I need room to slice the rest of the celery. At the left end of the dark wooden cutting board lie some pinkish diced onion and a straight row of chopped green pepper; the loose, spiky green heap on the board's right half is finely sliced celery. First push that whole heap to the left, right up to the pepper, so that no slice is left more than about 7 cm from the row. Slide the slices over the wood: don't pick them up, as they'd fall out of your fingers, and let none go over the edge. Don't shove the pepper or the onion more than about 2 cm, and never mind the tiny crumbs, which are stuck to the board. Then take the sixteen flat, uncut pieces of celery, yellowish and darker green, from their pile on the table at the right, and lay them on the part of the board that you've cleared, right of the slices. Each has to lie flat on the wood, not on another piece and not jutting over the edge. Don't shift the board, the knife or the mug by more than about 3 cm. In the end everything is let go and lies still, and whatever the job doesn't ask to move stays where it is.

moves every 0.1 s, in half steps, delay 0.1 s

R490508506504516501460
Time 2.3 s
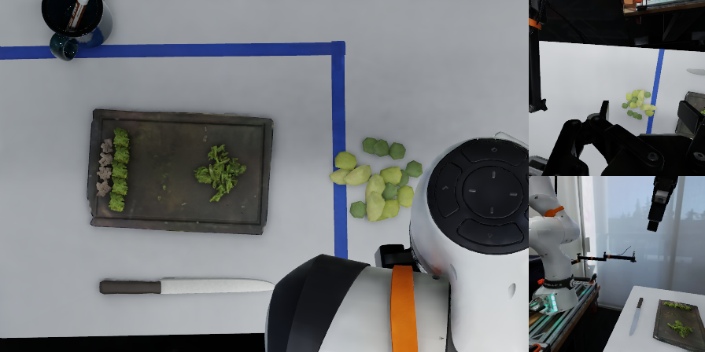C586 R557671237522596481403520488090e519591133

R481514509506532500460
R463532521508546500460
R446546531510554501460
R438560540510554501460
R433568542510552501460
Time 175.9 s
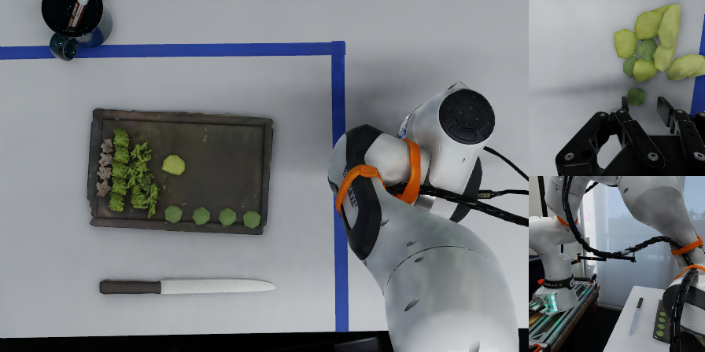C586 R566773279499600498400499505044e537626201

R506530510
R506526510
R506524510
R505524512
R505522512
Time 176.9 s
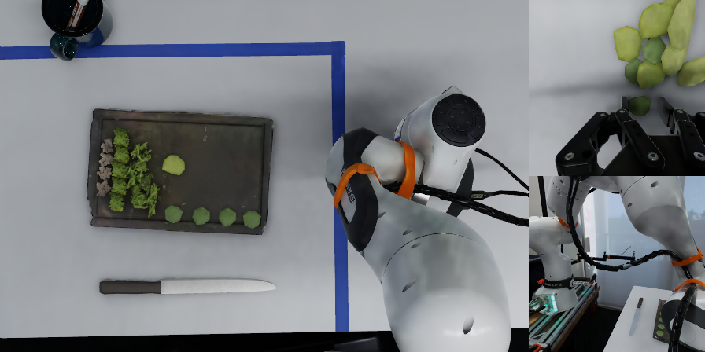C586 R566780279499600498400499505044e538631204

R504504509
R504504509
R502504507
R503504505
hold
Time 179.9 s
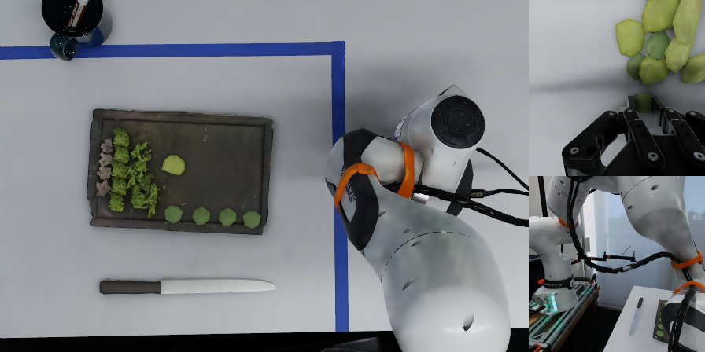C586 R567781280500600500400500505028e538631205

R485432494
R468426488
R439436474
R415448463
R421460461494502500490
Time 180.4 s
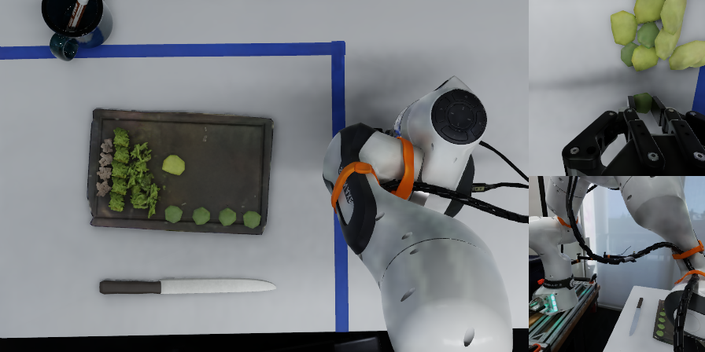C586 R564774283500600502400499504028e536628203

R414468457494504498490
R414472459496504499490
R412474458497504497490
R407476459499504498490
R405474461499506498490
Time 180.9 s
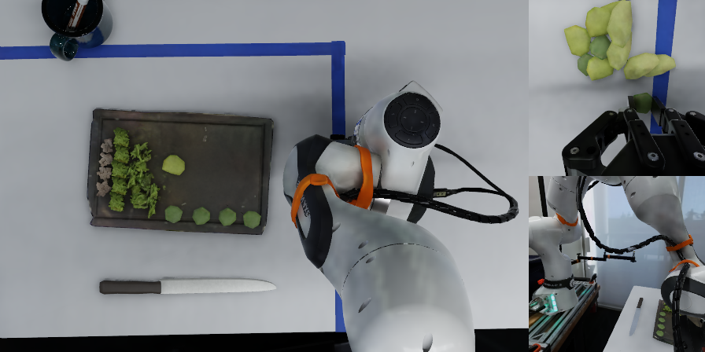C586 R548773280498600500400498503028e530623202

R409474460499506496490
R409474460499504496490
R409474460
R413474461
R415472461499504496490
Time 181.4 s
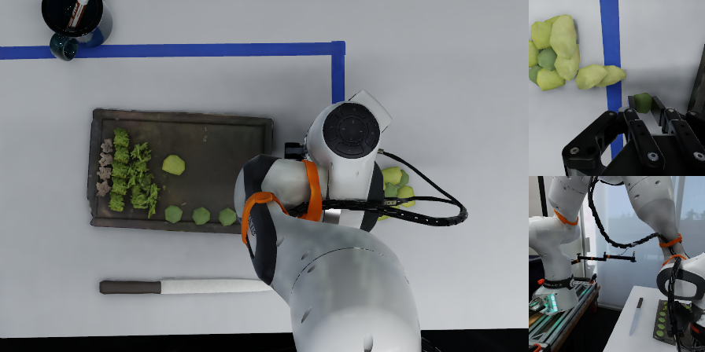C586 R529773276498600500400498503028e522621201

R415472461499504496490
R419474462499504496490
R417474462499504496490
R415474461499504496490
R418474464499504496490
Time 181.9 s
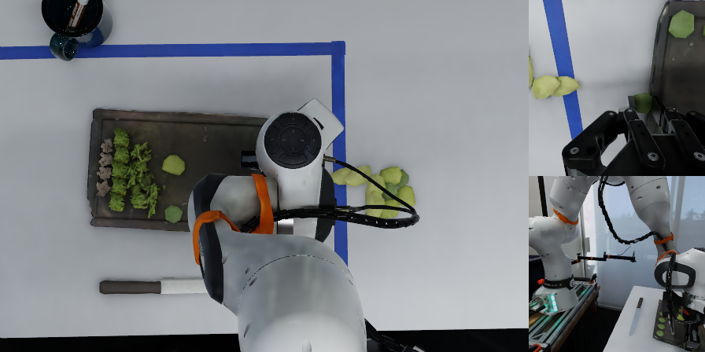C586 R512773273498600500400498503028e514619199

R416476464499504496490
R416478464501504496490
R420480465501504496490
R418482464501504496490
R418482464501504496490
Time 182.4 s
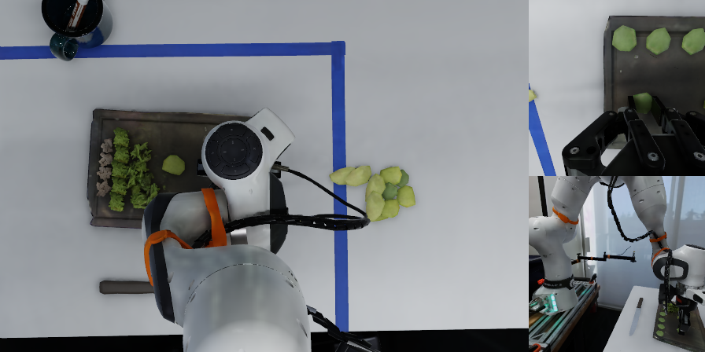C586 R493773269498600499400498504028e505618198

R420484467502504494490
R420486467500504494490
R425490470500504494490
R443492475500502494490
R456496478500502494490
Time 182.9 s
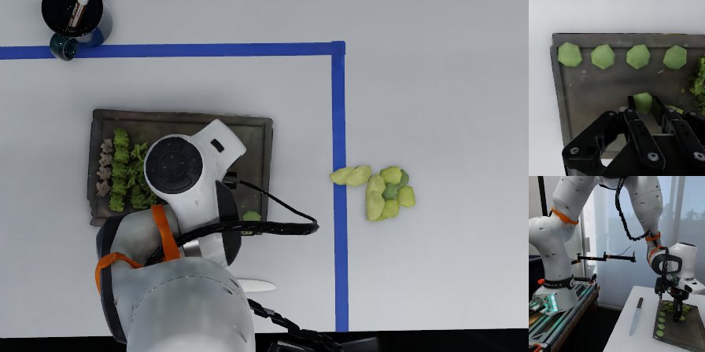C586 R477773266498600500400498504028e498618196

R469498484500502494490
R474502487500504494490
R486500492502504494490
R489504495502504494490
R492504498502502494490
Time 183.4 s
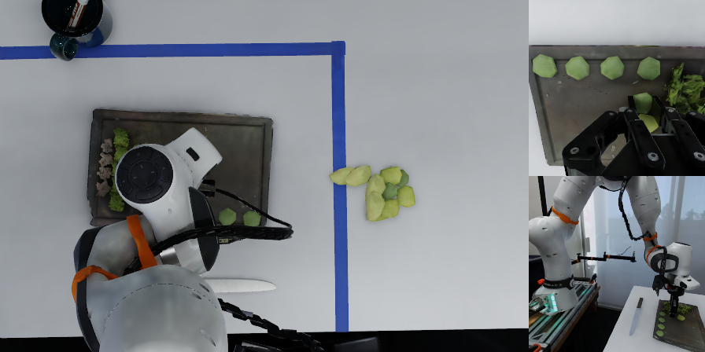C586 R469773263498600499400498504028e494619196

R492506500
R494508500
R496510501502502494490
R499510502502502494490
R501510502502502494490
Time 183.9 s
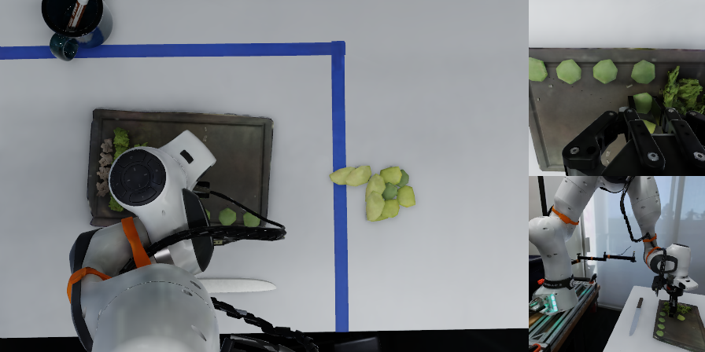C586 R467776262498600499400498504028e493620196

R503506503502502494490
R503504503502502494490
R503500503502502494490
R503498503
R504498501
R504498501
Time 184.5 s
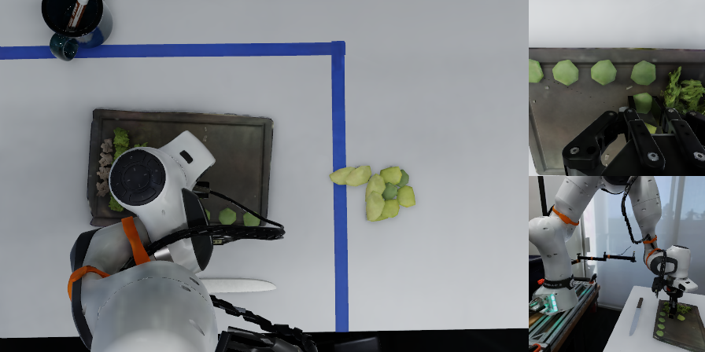C586 R467777262498600499400498504028e492621197

R504498501
R504498501
R504498501
R504498501
R504498499
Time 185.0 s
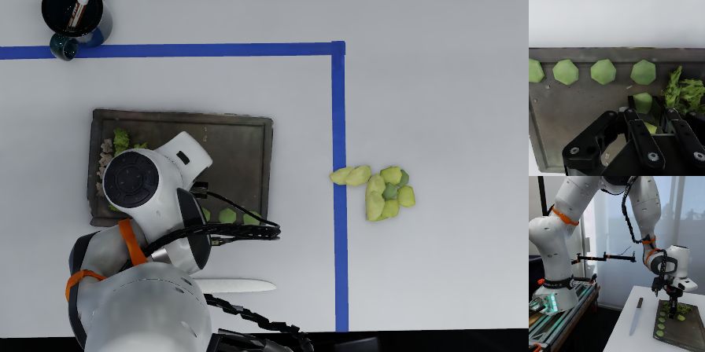C586 R467777263500600500400500505028e491621197

hold
hold
hold
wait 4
R501498498499500502514
R501498498499500502505
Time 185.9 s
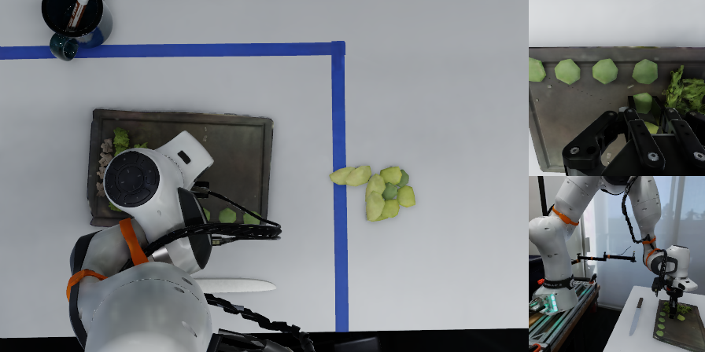C586 R467777263501600500400501505028e491621197

R501496498499500502505
R501496498
R501496498
R499496498
R499486498
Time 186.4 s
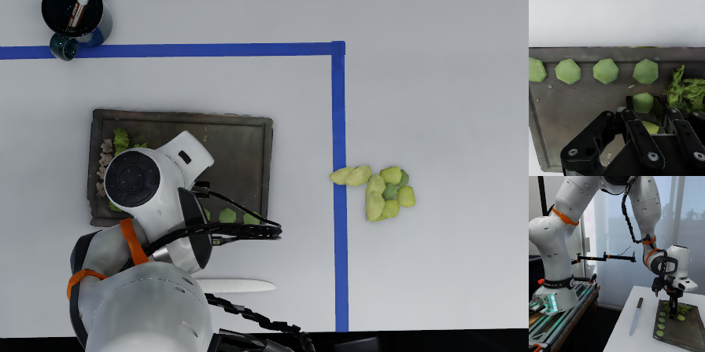C586 R468777263500600500400500505033e491621197

R499476498
R513460497500486500500
R528446495500474500500
R558452492500464500527
R582462488500460500527
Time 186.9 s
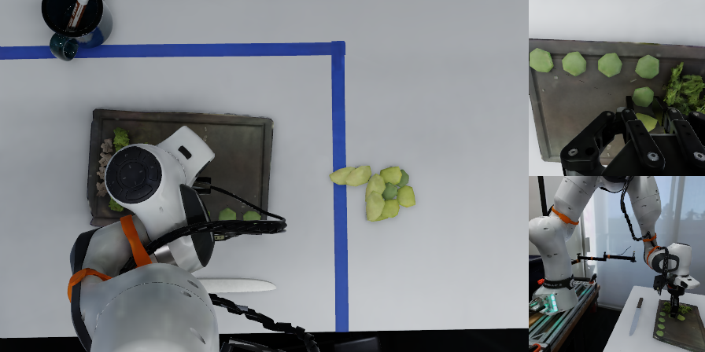C586 R469773264500600500400500498034e494619196

R576476485500468500524
R581486484500470500515
R579490483500470500506
R582492486502470501500
R587492490501468502500
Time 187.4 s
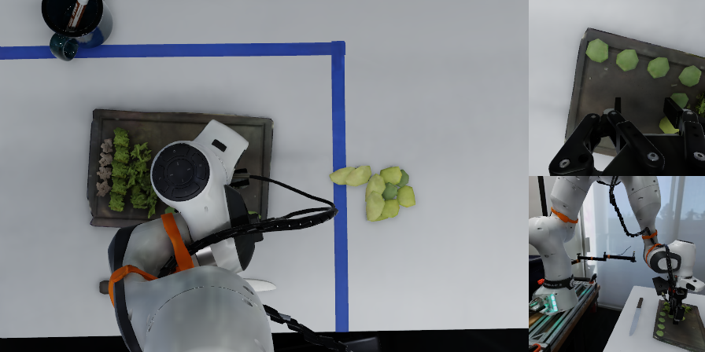C586 R485770263501600498402501479060e503615195

R591492491503468503500
R589492492503468503500
R589492492506468502500
R588492494506468502500
R584492493506468502500
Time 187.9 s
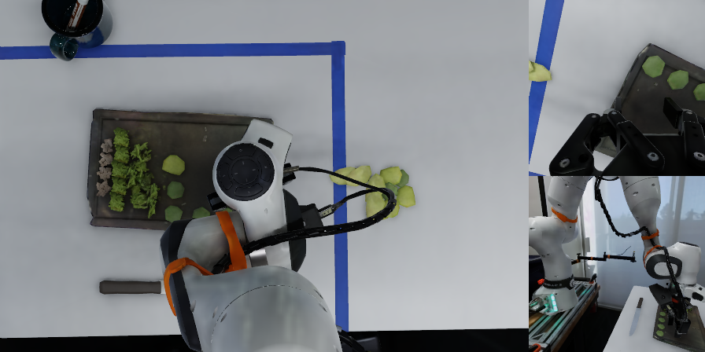C586 R503770262501600497408500461060e513614194

R586492496506468502500
R588492496506468502500
R586494496506468502500
R588494496506468502500
R588494496506468502500
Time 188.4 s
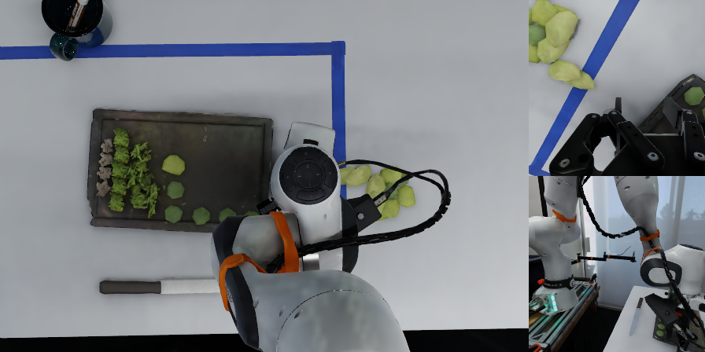C586 R522770261501600498417499445060e523613193

R585494498506468502500
R585494499504468501500
R586494502504468501500
R585494506504468501500
R587496506504468501500
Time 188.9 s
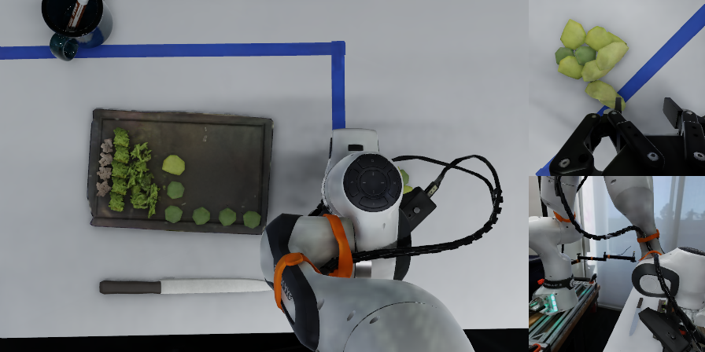C586 R540770259500600498428499430060e533613191

R589498507504468501500
R589500509502468501500
R584504510502466501500
R576506512502468501500
R562510514502470501500
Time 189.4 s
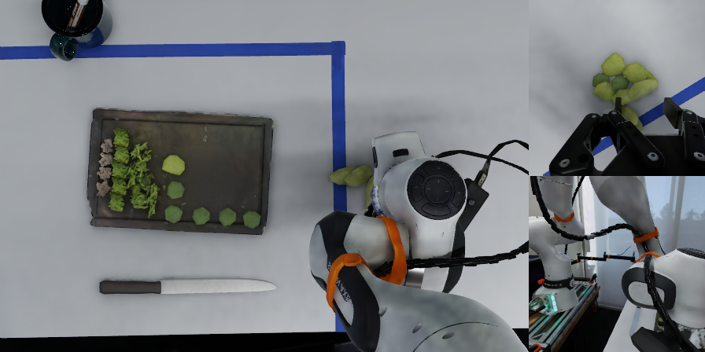C586 R558768258500600499443500418060e541613188

R542512513502476501500
R533514515499478502500
R525514515499478502500
R525512517501478502500
R523512516502480501500
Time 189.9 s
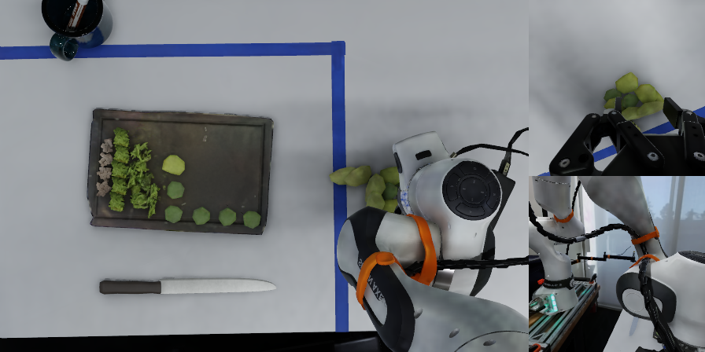C586 R566768258500600499455499411060e546615186

R521512514502482501500
R513512514502488501500
R513512514502482501500
R513512514502476501500
R515512512501472502500
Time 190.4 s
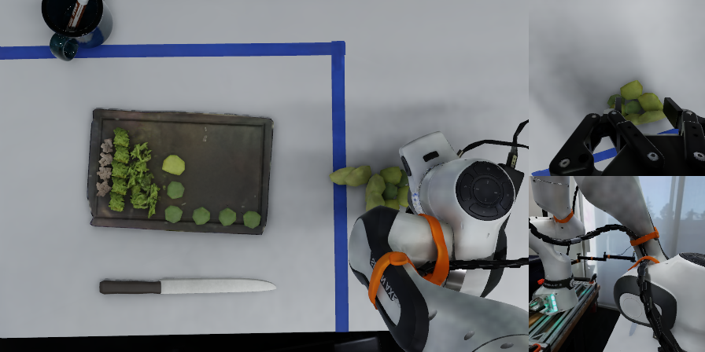C586 R570768258501600499464500407060e549615186

R511512513501480502500
R507512514501488502500
R502512515502492501500
R498512514
R496510514
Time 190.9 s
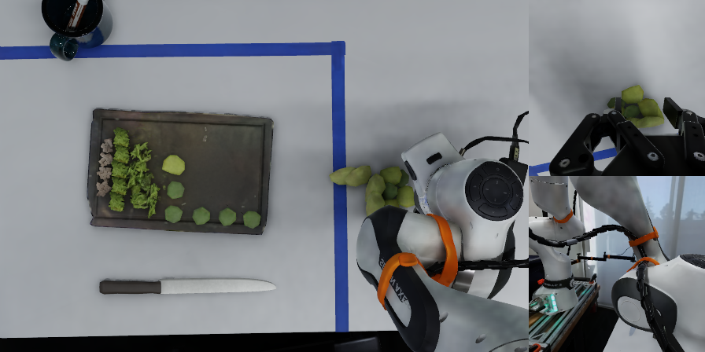C586 R572768258500600499473499404060e551616185

R496510514
R499510512
R500508508
R500506506
R501502504
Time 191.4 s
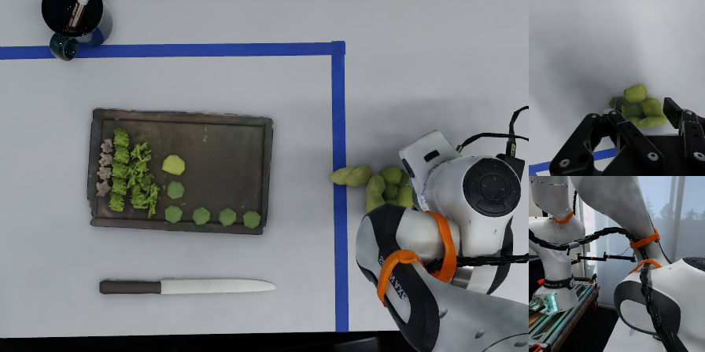C586 R572769259500600500475500403060e551617186

hold
hold
hold
hold
hold
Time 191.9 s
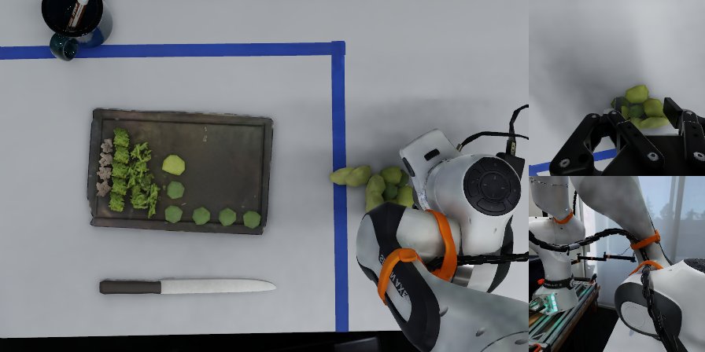C586 R572769260500600500475500403060e552618186

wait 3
R499516496498504499500
R499532496498506499500
R499532496500508500500
R501538498500508500500
R502538499499510498500
R504536501499510498500
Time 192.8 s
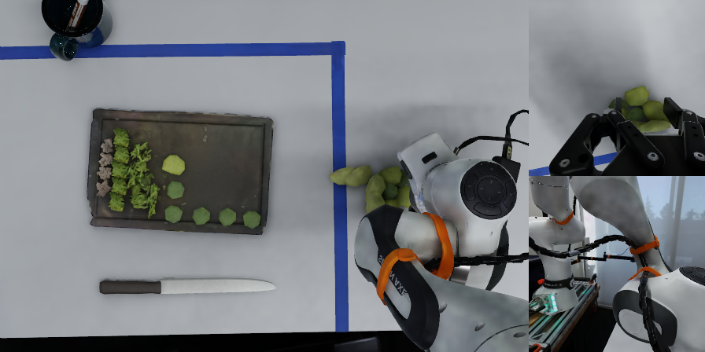C586 R571773259499600500473500404060e553620188

R505530503499508498500
R507526506499506498500
R509524506499506498500
R509524506499506498500
R507522506499506498500
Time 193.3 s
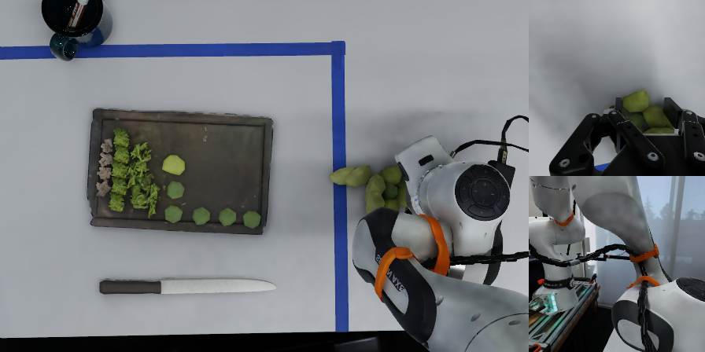C586 R571778258499600500471500404060e553623190

R507522506
R507516506
R507512506
R507508506
R507506506
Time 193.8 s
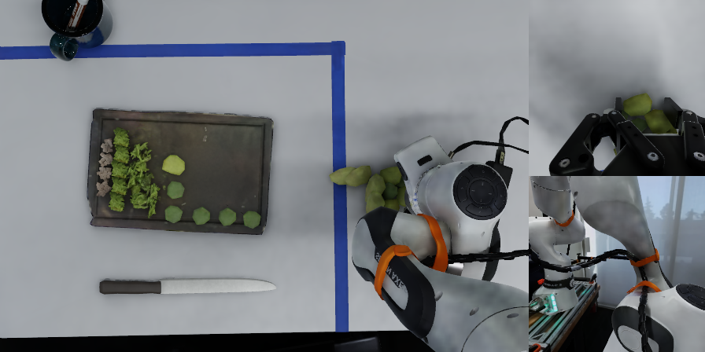C586 R571780258498600500471499404060e554624191

R505506505
R503504503
hold
hold
hold
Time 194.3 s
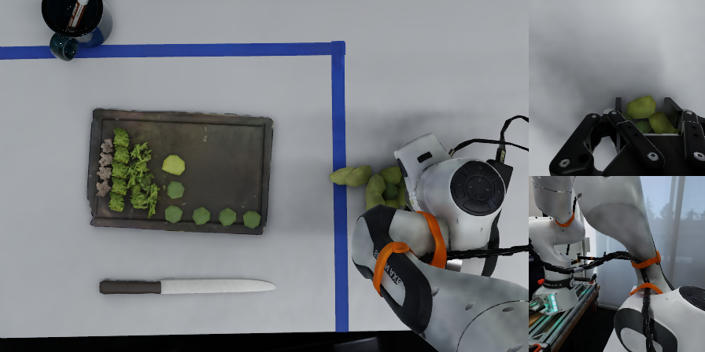C586 R572781259500600499469499405060e553625192

hold
R498500499500500500460
R498502499500498500460
R498506499500500500460
R497508495500500500460
